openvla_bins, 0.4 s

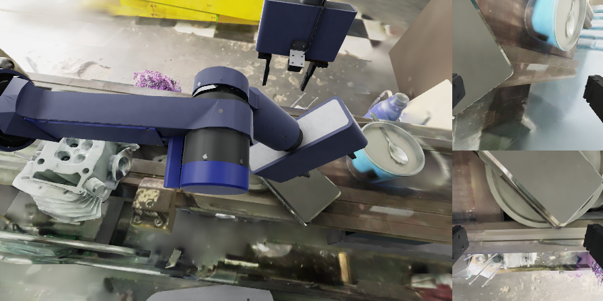R 126 -150 467, -9 65 76, -99 -14 1, 77. L 184 23 392, 67 27 70, 73 -45 -52, 78. Base. Head -6 60. Camera 491, 7 -50 -86

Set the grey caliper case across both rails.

101 122 146 143 130 126 241 136 159 126 130 95 108 158 128 128 128 128 128
